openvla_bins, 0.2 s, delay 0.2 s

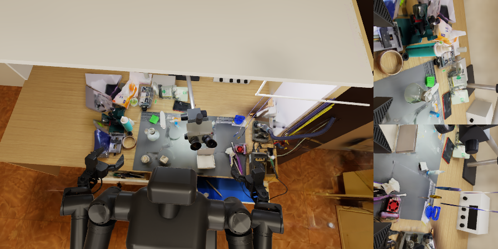R 294 197 1158, -18 -52 84, 98 -19 9, 108. L -387 139 1171, 25 -52 82, 94 32 -8, 108. Camera 1326, 1 -36 -93

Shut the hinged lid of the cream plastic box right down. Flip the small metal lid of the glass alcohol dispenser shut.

110 115 137 127 115 105 205 148 123 139 138 124 116 175
